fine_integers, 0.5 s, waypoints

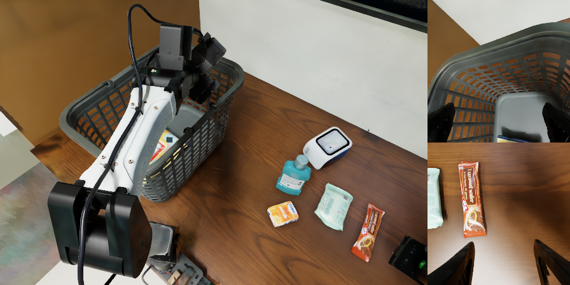R 329 -195 130, 51 -2 -86, -2 -100 0, 56. L 347 430 309, 76 37 -54, 9 -87 -49, 86. Camera -38 61 727, 46 37 -80, 63 -78 0
32852,-19468,12984,30193,-312,8286,5587,34723,42989,30934,-23838,1850,-11305,8587

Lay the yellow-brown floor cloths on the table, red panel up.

32875,-19405,13043,30164,-496,8386,5572,30956,47659,20934,-25448,4271,-6958,8610
